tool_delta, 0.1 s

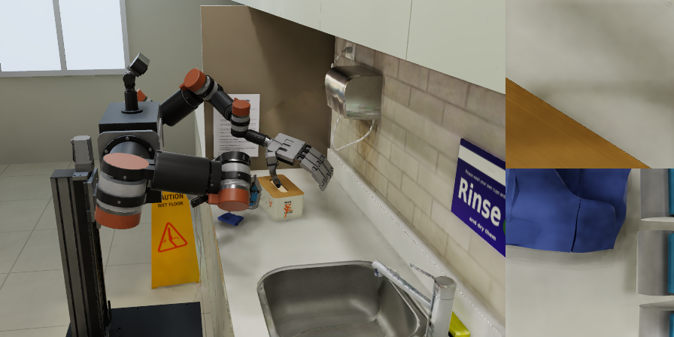R -69 800 1750, 6 100 -1, -88 5 -47, 5, tips -98 -75 128, -84 -87 117, -57 -100 109, -33 -116 107. L 153 723 1840, 13 92 37, 99 -11 -8, 144, tips -104 37 147, -158 206 126, -126 220 127, -95 235 127. Camera 840, 0 34 94, 100 0 0

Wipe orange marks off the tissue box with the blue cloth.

R497496500498499500512t500504503i495492508m495490510r495490510 L500500500500500500501i500501499m500500500r500501500
